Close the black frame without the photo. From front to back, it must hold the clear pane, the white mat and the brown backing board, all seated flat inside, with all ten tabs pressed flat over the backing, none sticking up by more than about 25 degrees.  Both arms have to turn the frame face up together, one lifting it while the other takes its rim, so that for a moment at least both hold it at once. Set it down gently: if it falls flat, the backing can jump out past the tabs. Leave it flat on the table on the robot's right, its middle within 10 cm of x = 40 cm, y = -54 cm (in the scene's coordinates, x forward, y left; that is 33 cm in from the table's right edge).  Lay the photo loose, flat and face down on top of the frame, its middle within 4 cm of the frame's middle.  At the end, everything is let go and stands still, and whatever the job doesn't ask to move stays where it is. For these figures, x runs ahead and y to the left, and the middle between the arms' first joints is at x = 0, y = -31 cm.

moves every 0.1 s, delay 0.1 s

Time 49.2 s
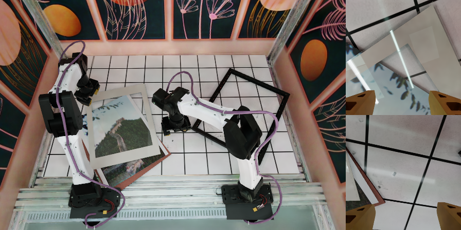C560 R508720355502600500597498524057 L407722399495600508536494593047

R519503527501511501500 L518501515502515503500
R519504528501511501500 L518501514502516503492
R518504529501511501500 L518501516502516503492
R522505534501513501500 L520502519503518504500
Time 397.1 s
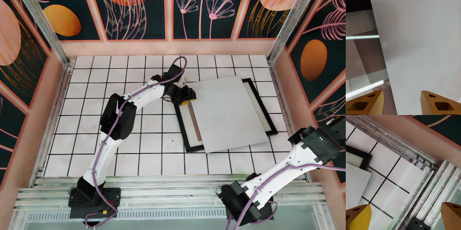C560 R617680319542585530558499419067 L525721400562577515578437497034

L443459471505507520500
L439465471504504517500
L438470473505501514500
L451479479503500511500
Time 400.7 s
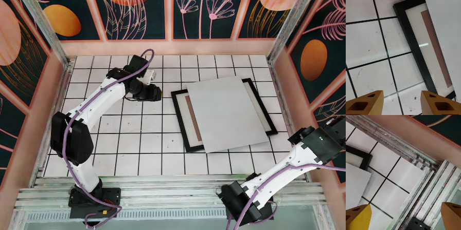C560 R617680319542585530558499419067 L483698383540587529591465479034

hold
hold
hold
hold
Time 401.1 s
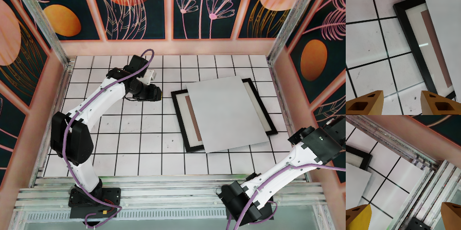C560 R617680319542585530558499419067 L483698383540587529591465479034

hold
hold
hold
hold
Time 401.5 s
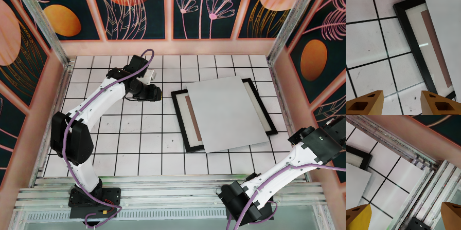C560 R617680319542585530558499419067 L483698383540587529591465479034

done
